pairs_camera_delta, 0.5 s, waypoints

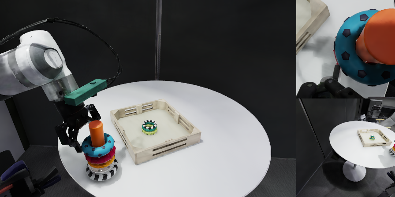R -181 140 618, 35 89 29, -43 43 -80, 85. Camera 533, 1 -88 -48

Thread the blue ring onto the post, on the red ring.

position x=+1 y=-1 z=+8 rotation rx=+0.4 ry=+1.1 rz=+0.4 grip=-10
